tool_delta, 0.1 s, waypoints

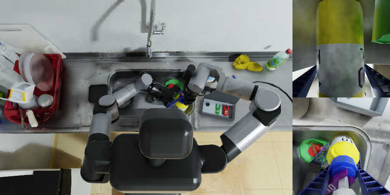R 214 1024 353, 1 100 1, 5 1 -100, 56. L 216 1104 350, 84 45 -29, 33 0 94, 102. Camera 1218, 0 94 33, 100 0 0

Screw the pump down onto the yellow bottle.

R500501491500500499459 L499499500500500500501
